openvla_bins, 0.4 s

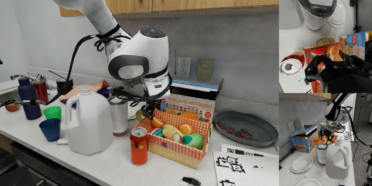R 61 81 667, 8 70 71, 56 -62 55, 58. Camera 448, -1 -93 -38

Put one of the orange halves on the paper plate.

128 127 128 128 128 128 168
